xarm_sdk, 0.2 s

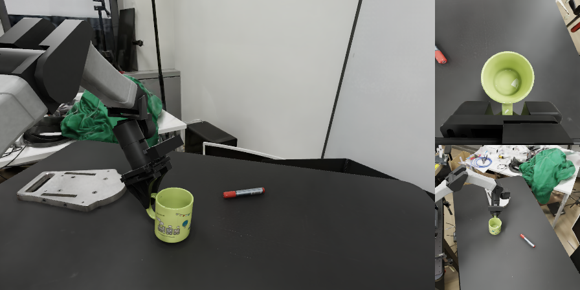R 446 -31 61, -19 -49 -85, -97 23 8, 14. Camera -21 -287 464, 89 17 -43, 20 -98 4
arm.set_servo_cartesian([446.0, -30.7, 61.0, 174.5, -31.0, -100.8])
arm.set_gripper_position(162)

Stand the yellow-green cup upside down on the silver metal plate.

arm.set_servo_cartesian([405.5, -41.5, 118.2, 164.5, -21.1, -95.3])
arm.set_gripper_position(0)
